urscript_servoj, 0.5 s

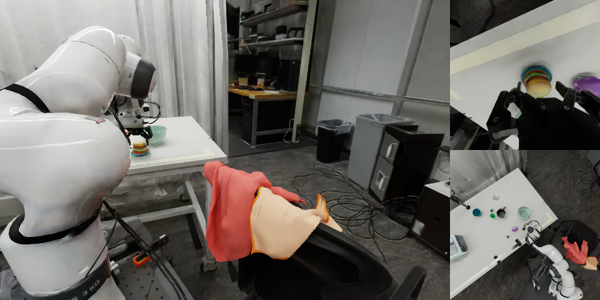R joints 49 59 23 -66 -29 130 25, 729 -359 57, 15 -12 -98, 61 80 0, 88. Camera -387 -27 456, 73 -58 -36, -62 -78 0
servoj([0.8620, 1.0263, 0.4071, -1.1451, -0.5067, 2.2753, 0.4405])
rq_move(1)

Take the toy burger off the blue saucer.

servoj([0.8751, 1.0862, 0.4010, -1.0803, -0.5126, 2.2876, 0.4217])
